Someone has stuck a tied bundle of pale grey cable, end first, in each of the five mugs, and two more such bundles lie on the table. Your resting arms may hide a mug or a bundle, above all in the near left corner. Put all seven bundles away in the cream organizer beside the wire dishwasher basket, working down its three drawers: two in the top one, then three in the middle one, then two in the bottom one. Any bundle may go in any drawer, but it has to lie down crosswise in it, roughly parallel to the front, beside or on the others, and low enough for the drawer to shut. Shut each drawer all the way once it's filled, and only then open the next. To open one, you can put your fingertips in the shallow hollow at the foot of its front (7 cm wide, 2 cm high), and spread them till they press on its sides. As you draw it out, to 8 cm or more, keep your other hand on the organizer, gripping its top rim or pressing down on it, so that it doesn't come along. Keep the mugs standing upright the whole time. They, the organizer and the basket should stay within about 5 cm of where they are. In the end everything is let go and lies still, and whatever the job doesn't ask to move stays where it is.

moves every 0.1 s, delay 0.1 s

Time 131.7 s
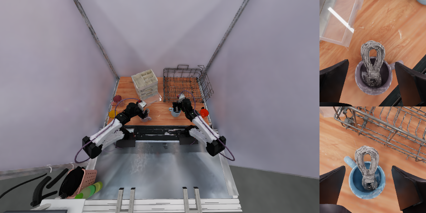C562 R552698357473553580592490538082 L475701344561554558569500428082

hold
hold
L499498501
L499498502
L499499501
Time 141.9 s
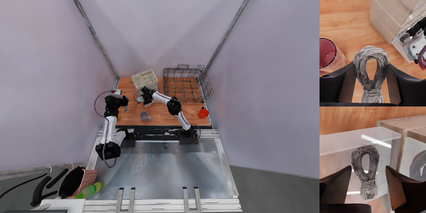C562 R473726389455586524459456580060 L427687367520540590598490483048

R504498494497500498500
R507484490497500498500
R510465487497500498500
R511447487
R511429489
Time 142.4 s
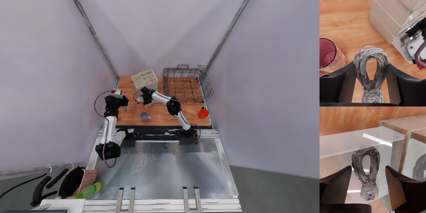C562 R474726388457587523458458581060 L427687368520540590598490483048

R510416491
R510414487499504505489
R511421481498509507489
R515446471495516511482
R514454466496520516490
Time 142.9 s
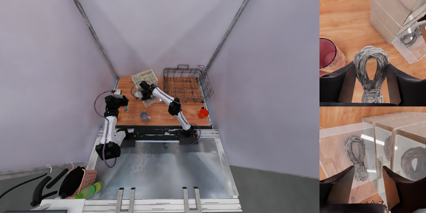C562 R473706386454585525464457583048 L427687368520540590598490483048

R515453467500524522485
R510446476506526529491
R509447485510527534486
R511453489511528537491
R514461492512528539486
